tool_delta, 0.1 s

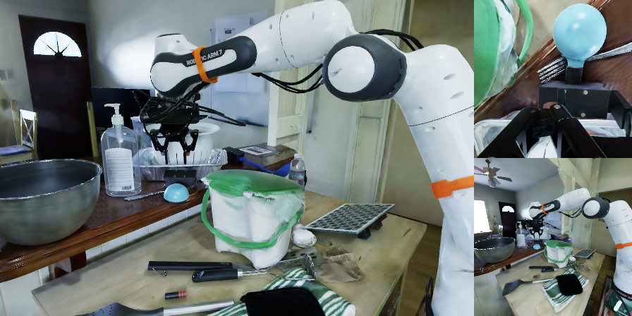R -176 257 872, -1 99 15, -100 0 -7, 50. Camera 518, 1 27 96, 100 -2 0

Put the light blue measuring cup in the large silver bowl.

R504494503500500502501
